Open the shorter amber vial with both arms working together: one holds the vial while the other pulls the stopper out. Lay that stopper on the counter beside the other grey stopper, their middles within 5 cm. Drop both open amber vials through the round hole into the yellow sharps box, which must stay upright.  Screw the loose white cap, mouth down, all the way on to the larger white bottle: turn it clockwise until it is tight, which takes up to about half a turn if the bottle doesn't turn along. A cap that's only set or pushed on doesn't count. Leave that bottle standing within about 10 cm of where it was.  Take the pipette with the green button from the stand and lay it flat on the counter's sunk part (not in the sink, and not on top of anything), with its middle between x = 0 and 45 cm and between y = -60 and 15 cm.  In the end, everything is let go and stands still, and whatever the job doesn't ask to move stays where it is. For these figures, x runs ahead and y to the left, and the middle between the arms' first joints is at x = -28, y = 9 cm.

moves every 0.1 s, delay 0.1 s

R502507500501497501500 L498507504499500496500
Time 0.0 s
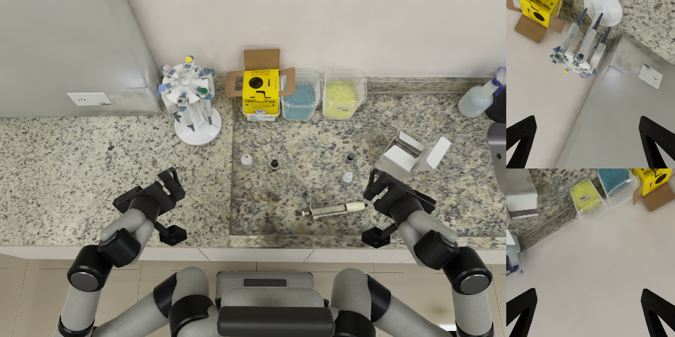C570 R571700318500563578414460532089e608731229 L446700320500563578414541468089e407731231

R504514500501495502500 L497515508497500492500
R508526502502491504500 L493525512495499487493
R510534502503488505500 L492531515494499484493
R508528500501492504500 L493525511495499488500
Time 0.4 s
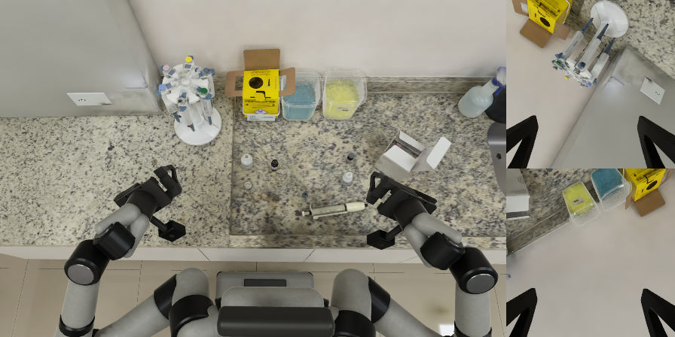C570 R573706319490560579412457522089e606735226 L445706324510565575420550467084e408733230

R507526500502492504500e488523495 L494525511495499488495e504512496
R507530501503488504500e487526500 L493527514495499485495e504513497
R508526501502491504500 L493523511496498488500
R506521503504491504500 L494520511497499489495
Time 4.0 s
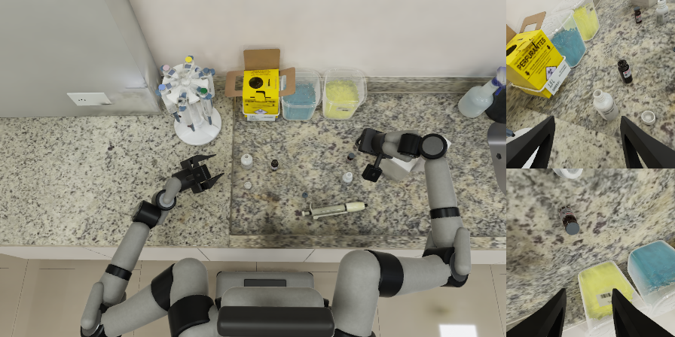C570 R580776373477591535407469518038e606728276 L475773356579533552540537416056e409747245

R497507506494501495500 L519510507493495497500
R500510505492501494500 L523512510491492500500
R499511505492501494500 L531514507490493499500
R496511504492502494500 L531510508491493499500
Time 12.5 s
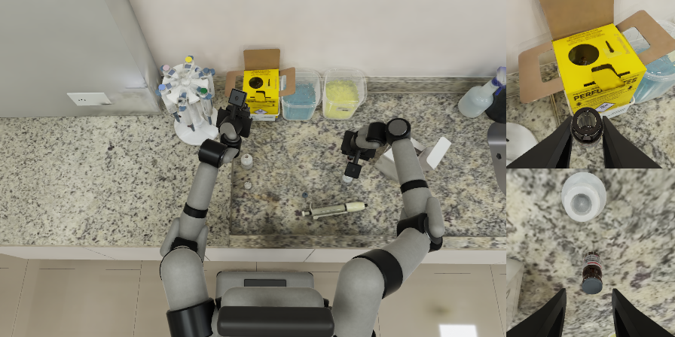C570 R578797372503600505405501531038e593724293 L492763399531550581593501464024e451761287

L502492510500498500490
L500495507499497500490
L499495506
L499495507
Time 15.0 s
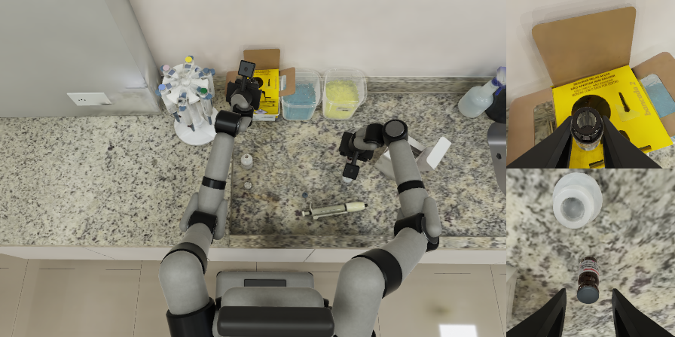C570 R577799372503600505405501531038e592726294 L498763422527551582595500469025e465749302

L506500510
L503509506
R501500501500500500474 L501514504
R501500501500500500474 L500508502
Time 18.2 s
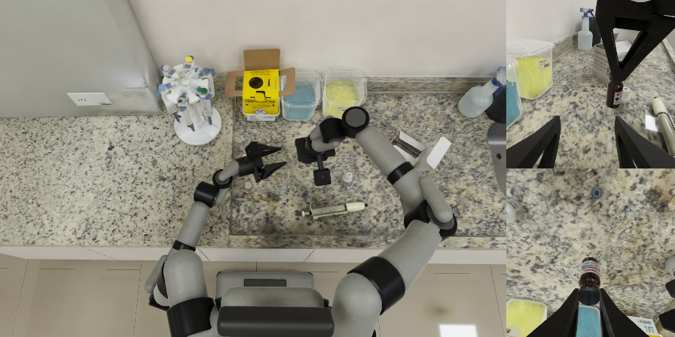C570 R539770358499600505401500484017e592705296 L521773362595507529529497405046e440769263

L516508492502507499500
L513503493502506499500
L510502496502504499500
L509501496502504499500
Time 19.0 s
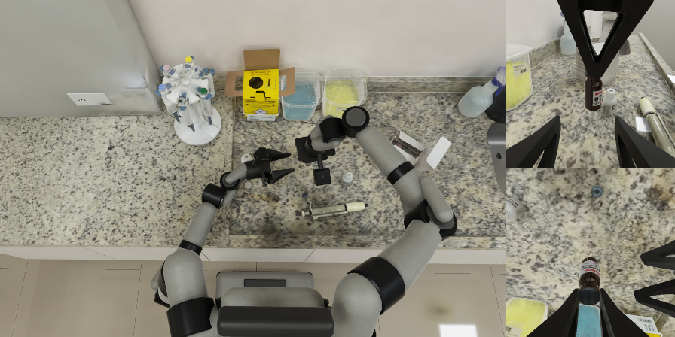C570 R539770359499600505401500484017e592705296 L528777358598503520520498402046e443770265

L505500497502503500500
Re499495500 L503500498
Re499495500 L502500498
L503499498
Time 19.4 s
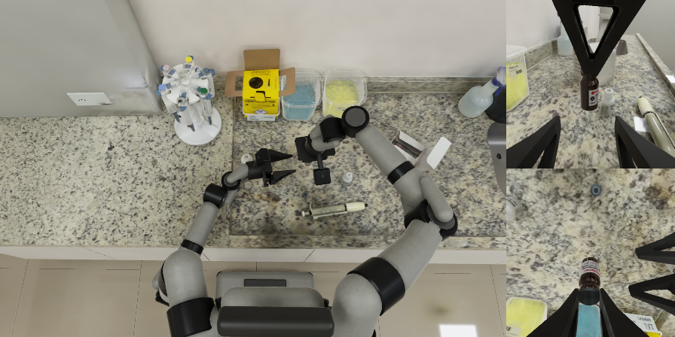C570 R539770359499600505401499484017e592704296 L529777358598502518518499402046e444770265

L502499498
L503499498
hold
hold
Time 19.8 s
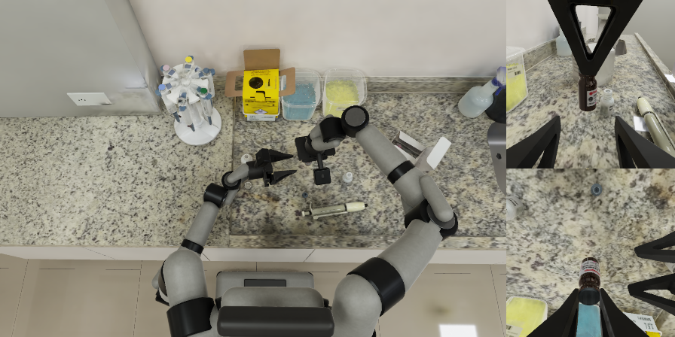C570 R539770359499600505401500484017e592704296 L530777357599502517517499401046e444770266

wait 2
L512501503
L525501506
L530498507500499499493
L524497508500499499493
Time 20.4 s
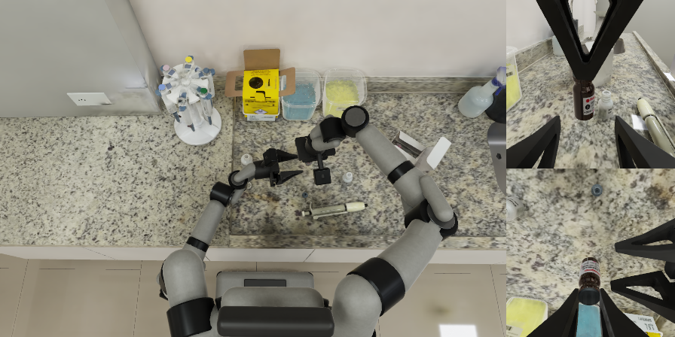C570 R539770359499600505401500484017e592704296 L536778358599502516516500401045e447770268

L513499506500499500495
L508500504
L506500503
L504500503
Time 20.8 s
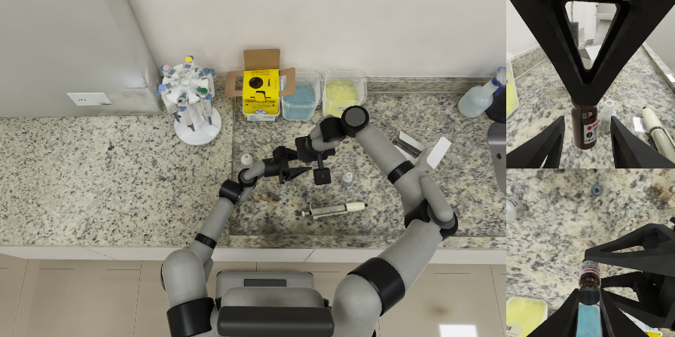C570 R539770359499600505401500484017e592704296 L542777359599502516516500401039e451770270

L501500502
L499501502500499500471
L499501502500499500471
L499501502500499500484
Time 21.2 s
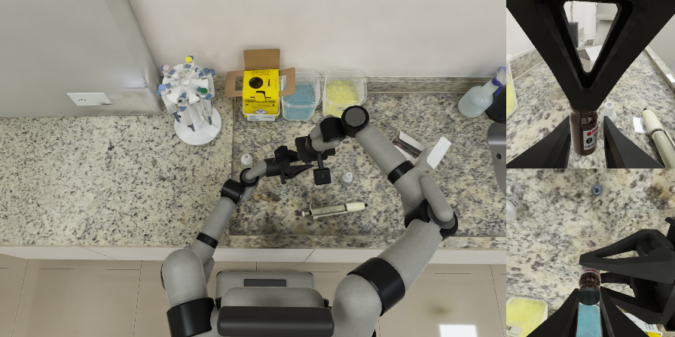C570 R539770359499600505401500484017e592704296 L543777359599502516516500401023e452770271

L500500500500499500491
L500500500500499500491
L500500500500500500491
R500495500
R500491500
R501489501
R500490500
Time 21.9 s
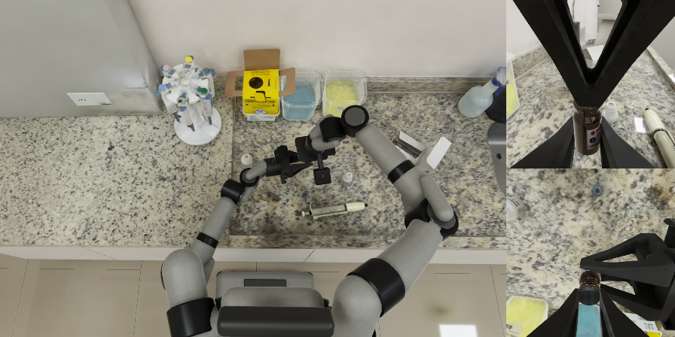C570 R539769359499600505401500484017e592703296 L543777360599502517517500401020e452770271

R501491500
R502493500
R502493500
R503493499
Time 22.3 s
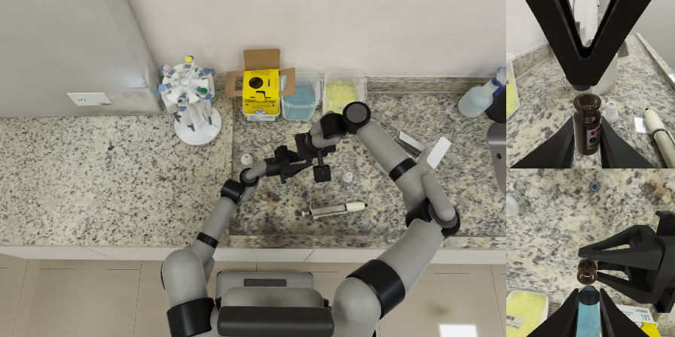C570 R538765360498600506401499485017e591701296 L543777360599502517517500401020e452770271

R503496499
R503499498
R503501498
R503501498
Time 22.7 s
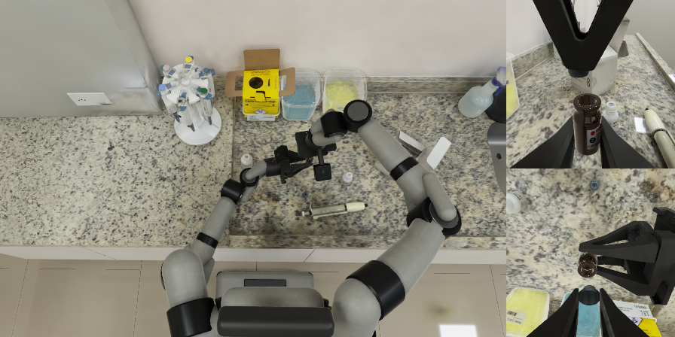C570 R539763360498600506401499485017e591699296 L543777360599502517517500401020e452770271

R503501498
R502501498
R501501498
R500500499
hold
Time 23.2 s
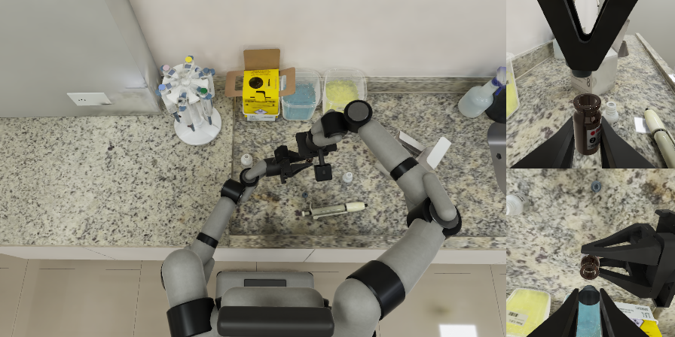C570 R539763359499600506401500485017e591699296 L543777360599502517517500401020e452770271

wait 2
R500502498 L494498506499496501490
R500504497 L488497512499493502490
R500509494500502500500 L481492520499489502490
R498513491500503501500 L473495526497485503490
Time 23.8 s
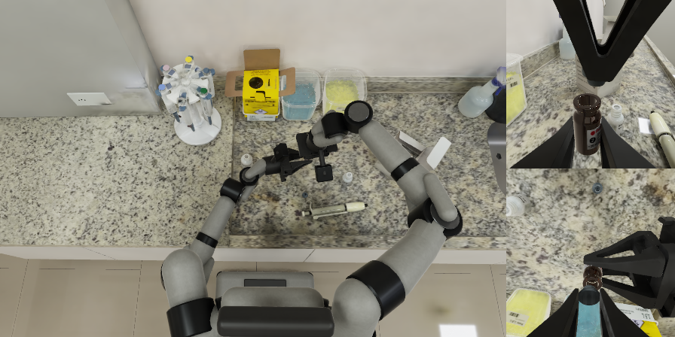C570 R539763359500600506401500485017e592699295 L541775363597503522522500403020e451770271

R499513491 L478495520498488502490
R500516490500504501500 L481494519498489501490
R499520489500505501500 L478495524497486502490
R498519489499504501500 L479494522498487502490
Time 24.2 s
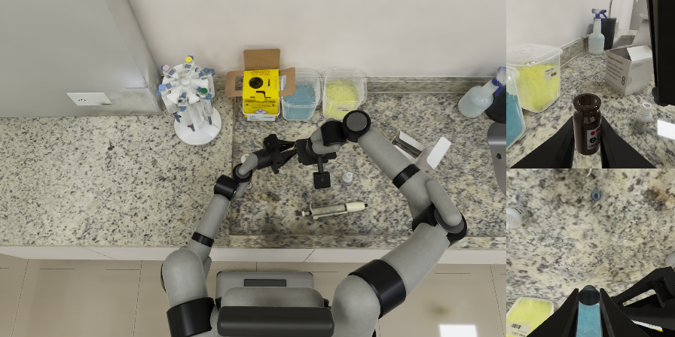C570 R540767356500600507401501488017e594701293 L534774370593507536537498407020e450770270

R499525491499505501500 L481493522499488502490
R498529493501506501500 L479492526498486502490
R497528492500505501500 L481492524499488502490
R497530492499505501500 L483490525500489502490
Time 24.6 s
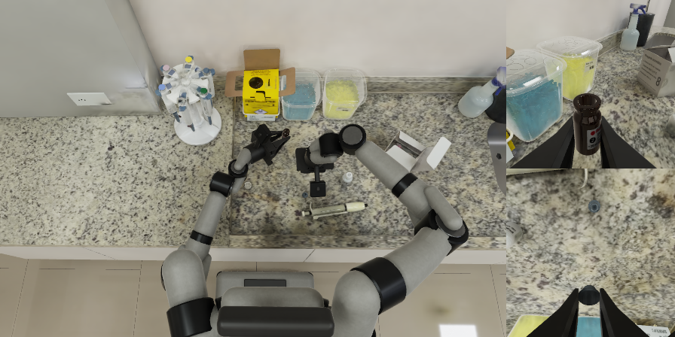C570 R540778352501600506400501496017e597706291 L524772381583512555555496417020e451770271

R497531496500506502500 L481490530499486502490
R497527496500505502500e502524496 L482491527499487502490
R496530494500505501500e502527495 L483491525499488502490
R497532496500506501500 L479493529498486503490
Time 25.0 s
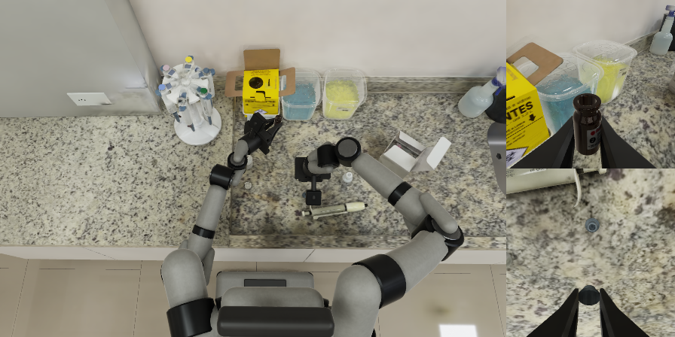C570 R540790350501600505400501503017e598713289 L518769391573515567568496427020e454770274

R498527497500505501500 L481493526498488502490
R497524498500503501500 L483490526499488502490
R496524501 L480492529498486503490
R495520501 L481493525499488502490
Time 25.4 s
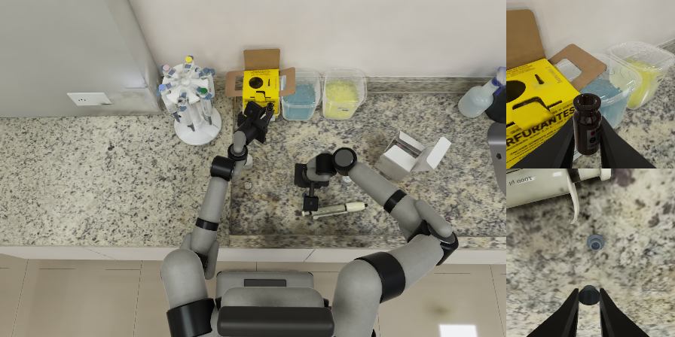C570 R541800349503600505400503508017e598720288 L510767401559520578580497440020e458768279

R495518500 L483489525499488502490
R495515502 L480492529498486502490
R496513501e497514498 L482491525499488502490
R495509500e498513497 L486490527500489502490
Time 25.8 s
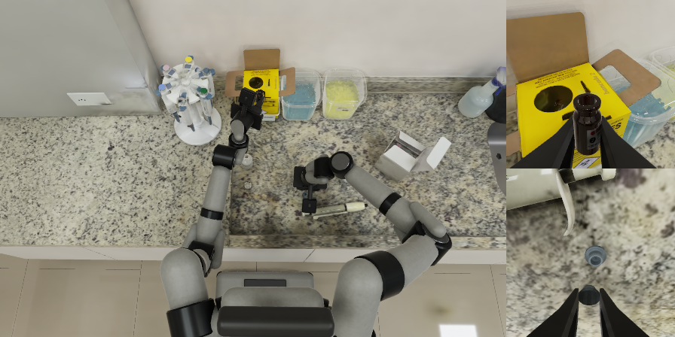C570 R541807348503600505400502509017e596724288 L503765411544523587589498455020e462765286

R496507501 L486494532498487502490
R496504501 L489494525499490502490
R497502501 L501493524501497500490
R498501502 L507501529
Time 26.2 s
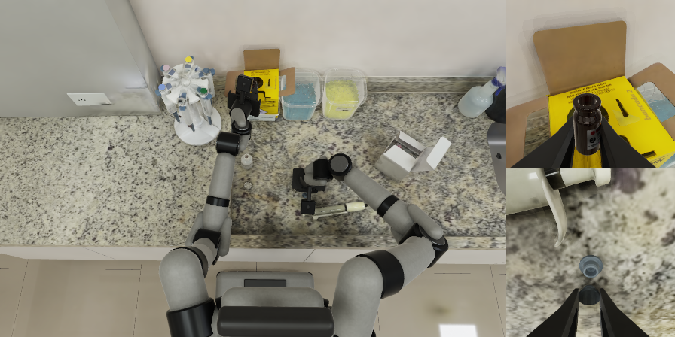C570 R540809348502600505400501509017e596727288 L499764421531526591595500468020e467759293

R498501502501501501514 L504506520
R498501502501501501514 L504501507
R498497501500501501510 L502498502502500500524
R499492502 L501500501500500501524
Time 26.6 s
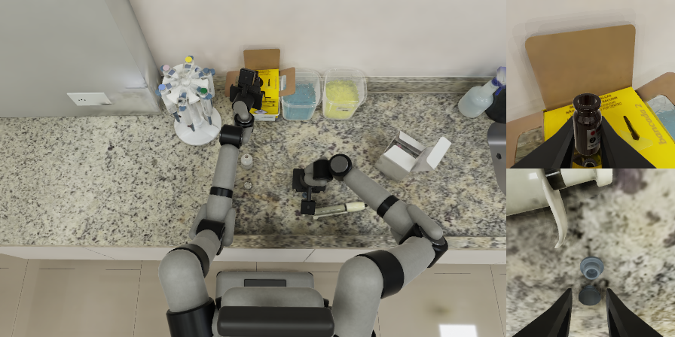C570 R540809348502600505400502509029e596727288 L500766427531526592595500468022e470755298

R499483502 L501499501500500500518
R499475503
R495470503 L498496491499503499500
R492471503501502499500 L494494481499505497500
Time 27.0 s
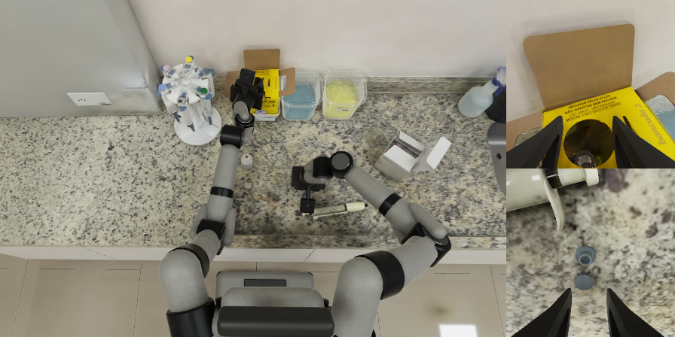C570 R539805348501600505400500509029e596725288 L500766427531525592595500468042e470755298

R483479502501503500500 L489490472499507495500e485521478
R479488502500504500500 L489500465496509495500
R476494499499504500500 L489500463495510494500
R471495497499504501500 L489498464496509494500
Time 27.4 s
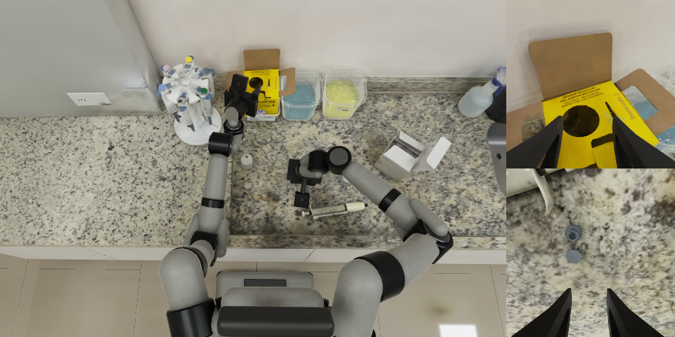C570 R534796350502600506401502515029e596722290 L498760416543525587590492457042e464762290

R472494500500504501500 L489499463497509494500
R472495500500504501500 L493501461497509494500
R472496499499504501500 L493504461496509495500
R472497498499504501500 L496504461496510495500
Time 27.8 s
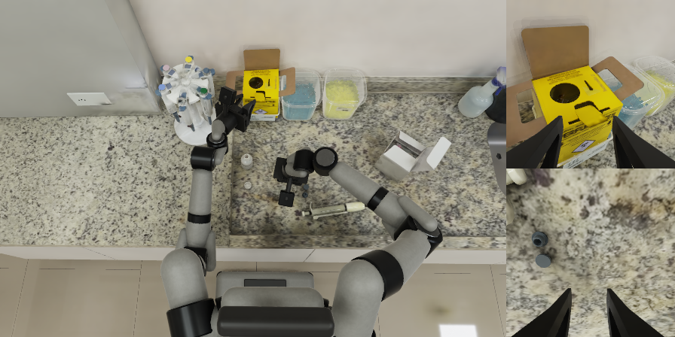C570 R525795350502600505402501522029e592725293 L495758402556523579583483446042e457767281

R472498498499504501500 L496504461496510494500
R473499498499504500500e485498511 L495504461496509494500
R474500499499504500500e484496512 L495505461496509494500
R475499501499504500500 L496505461497510494500
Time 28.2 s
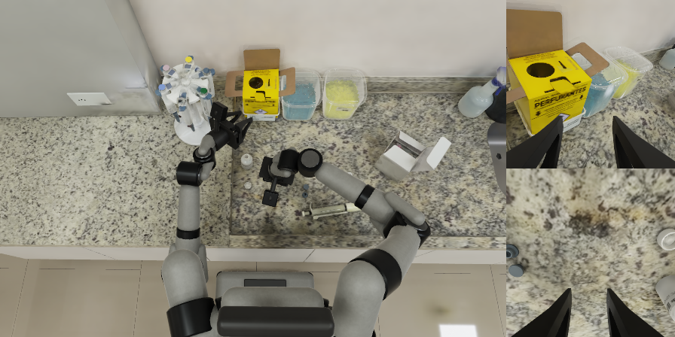C570 R514795349502600503404501527029e586727296 L493758387568521570573474437042e452771271

R473498504500504502500 L490506463497510494500
R474500501500504501500 L486507464496510494500
R475502500499505500500e482497511 L484507464496510494500
R475504499499505500500e480494511 L482508467496511494500
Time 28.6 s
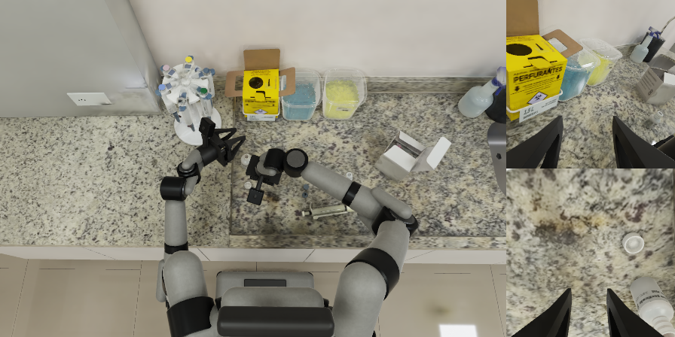C570 R505794350501600502406500533029e580727300 L488758373579517559561466428042e447773262

R474502501500504501500 L477509470496510494500
R473499503500504502500 L476509475497509495500
R482499502 L485508483497506497500e482494487
R491505500500502500512e491494505 L488506487498505498500e483493490
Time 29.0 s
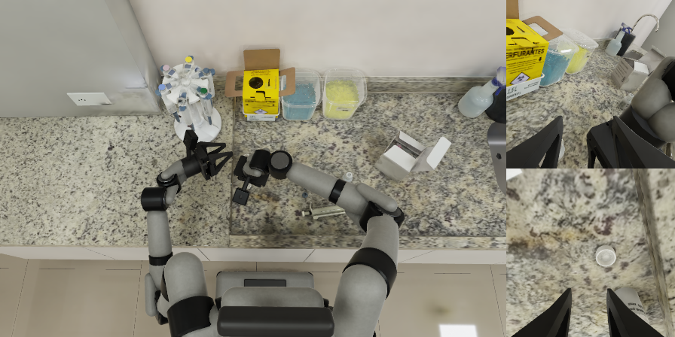C570 R496796350501600501407500537029e573727303 L480761362587513547548459423042e441772255

R497510499500503500512e494492504 L486504488499505498500
R497510501500503500507 L484506489498504497500
R495505501 L489506490498503497500
R494504501 L492503491499503498500
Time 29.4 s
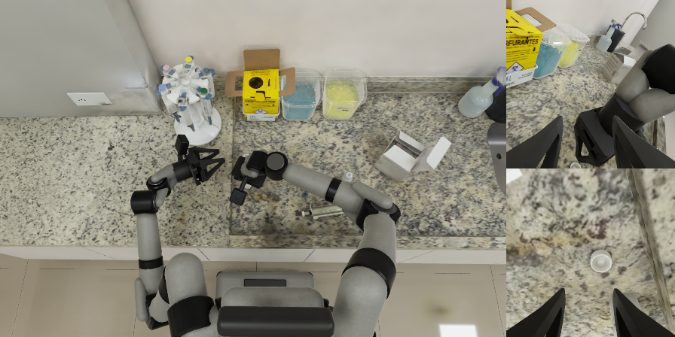C570 R495799351502600501409501541040e571726304 L475762358590511542542456421042e436770252

R495505500500501501500 L493502493
R496505500e496495502 L493502494499502499500
R497506499500502501500e496494503 L494502494499502498500
R497504501 L493503494
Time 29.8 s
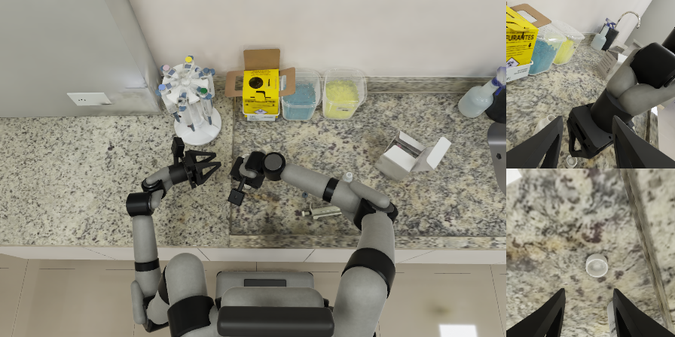C570 R494801351501600501409501541040e570726305 L473762356591510539539455420042e434770251

R496501502 L494503494499502498500e491495495
R497501501 L496502496e491495496
R497500501 L497502498
R498500502
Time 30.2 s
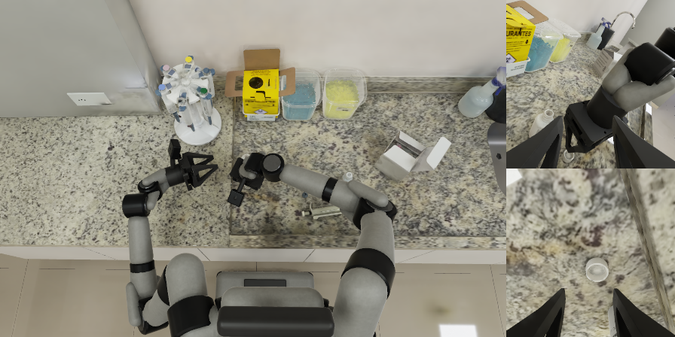C570 R494802350502600501409501542040e569725305 L471763354593508537536453419042e432768250

R498500502
R498500501
R498500500
hold
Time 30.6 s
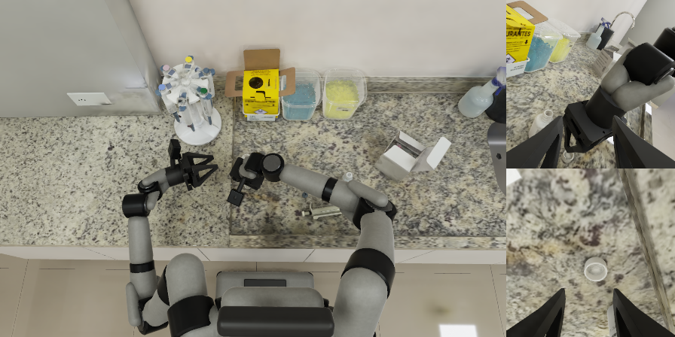C570 R494802351501600501409501542040e569726305 L471763354593508537536453419042e432768250

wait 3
R496510499499501500500
R494520498499502501500
R495521496
R499518497
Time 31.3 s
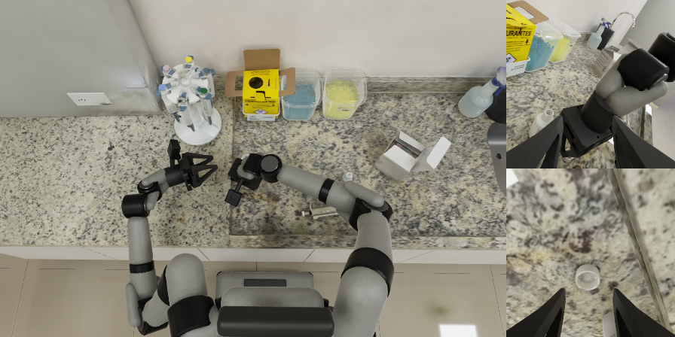C570 R492805351500600500410500544040e567727305 L471763354593508537536453420042e432768250

R500509500
R500503500
R500500499500499500472
R500501499500499500472
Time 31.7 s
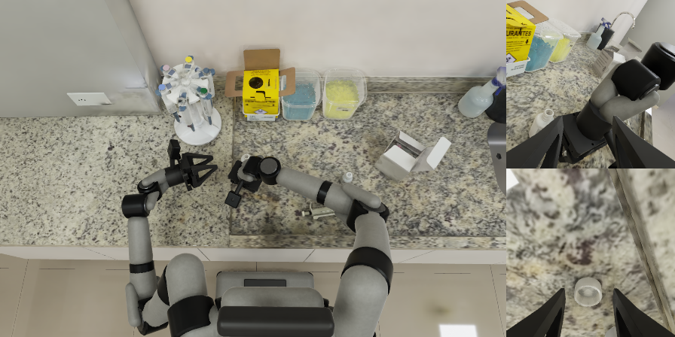C570 R492809350500600500411500545040e566729305 L470763354593508537536453420042e432768250

R500500499500499500483
R500500499500499500492
R500500499500500500492
R501501500500500499492
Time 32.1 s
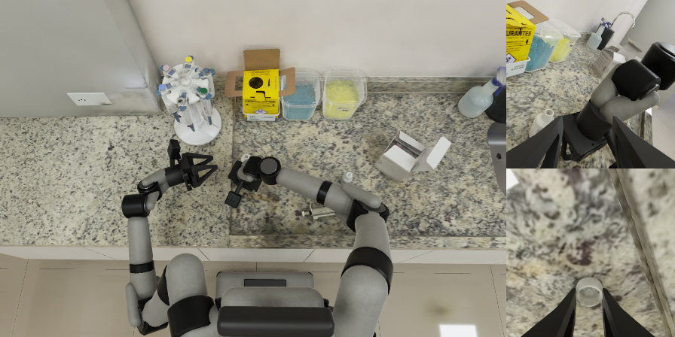C570 R491809350500600500410500545022e566729305 L470763354593508537536453420042e432768250

R501492500
R500482499
R500473499499501504490
R503470501499502508490
R506478504498504513490
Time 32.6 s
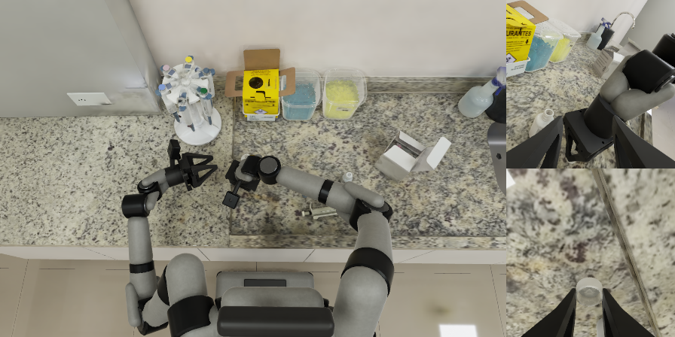C570 R489803349496600499410496543022e569727305 L470763354593508537536453420042e432768250

R504484504497505517490
R503487501496504518490 L501500500
R503490497496504518490 L502501500
R502488498496504518490 L503502499499502500500e494496500
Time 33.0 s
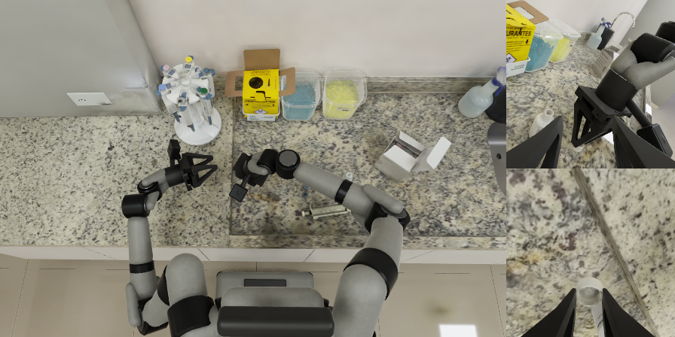C570 R490795350473596497415477548022e577727301 L470763354593508537536453420042e431768249

R502488499496504519490 L504503499e493496501
R503488500496504519490e517514484 L506505499498503499500
R504489499496504518490e516515484 L509504498498504498500
R504490498496504519490 L510505498497505498500
